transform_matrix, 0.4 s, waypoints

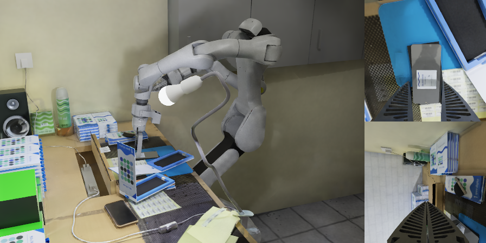R 434 -253 268, 92 0 -38, -38 0 -92, 0. L 564 -32 33, 12 -2 -99, 15 99 0, 74. Camera 972 1679 820, -33 -88 -34, -94 35 0
right matrix: -0.002 -0.384 0.923 0.434 -1.000 0.001 -0.002 -0.253 -0.001 -0.923 -0.384 0.268; gripper: 0.000
left matrix: -0.982 0.148 0.120 0.564 0.147 0.989 -0.021 -0.032 -0.122 -0.003 -0.993 0.033; gripper: 0.074

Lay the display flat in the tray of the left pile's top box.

right matrix: -0.001 -0.383 0.924 0.434 -1.000 0.001 0.000 -0.252 -0.001 -0.924 -0.383 0.268
left matrix: -0.981 0.149 0.121 0.562 0.148 0.989 -0.019 -0.032 -0.123 -0.001 -0.992 0.017; gripper: 0.076
